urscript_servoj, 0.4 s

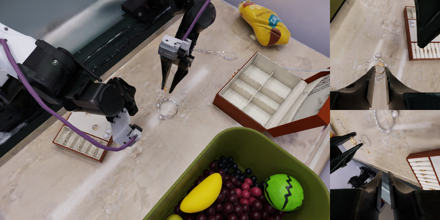R joints 20 90 57 -29 -30 48, 275 -86 117, 19 61 -77, -28 -72 -64, 12. L joints -31 100 55 11 38 19, 331 0 106, 24 -86 -46, -95 -31 8, 20. Camera 543 -255 622, -30 34 -89, 75 66 0
servoj([0.3573, 1.5783, 0.9917, -0.5097, -0.5220, 0.8397]) # right
rq_move(219) # right
servoj([-0.5383, 1.7540, 0.9515, 0.1934, 0.6663, 0.3249]) # left
rq_move(198) # left

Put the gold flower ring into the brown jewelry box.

servoj([0.4778, 1.4038, 0.8617, -0.6952, -0.2209, 1.2265]) # right
rq_move(218) # right
servoj([-0.4748, 1.7464, 1.1181, -0.0943, 0.3835, 0.1439]) # left
rq_move(212) # left
